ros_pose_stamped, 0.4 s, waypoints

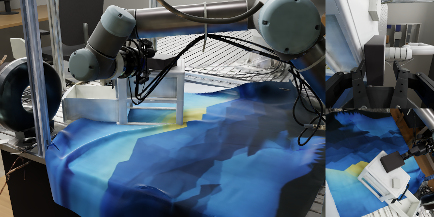R 643 54 243, 7 -98 -20, 1 -20 98, 57. Camera 33 1107 564, 44 -82 -37, -88 -48 1
pose: {position: {x: 0.6435, y: 0.0545, z: 0.2426}, orientation: {x: 0.773, y: 0.028, z: 0.022, w: 0.633}}
gripper: {position: 0.0572}

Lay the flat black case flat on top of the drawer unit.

pose: {position: {x: 0.6439, y: 0.0563, z: 0.2268}, orientation: {x: 0.773, y: 0.027, z: 0.022, w: 0.634}}
gripper: {position: 0.0556}
